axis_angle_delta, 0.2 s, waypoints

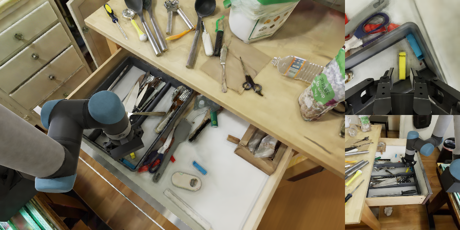R 335 -175 95, 0 0 -100, -93 38 0, 29. Camera 241 -459 833, 35 29 -89, 65 -76 0

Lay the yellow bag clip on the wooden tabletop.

position: 0.0 0.0 -1.6; rotation: 0.56 0.48 -0.68 0.1; gripper: 2.9
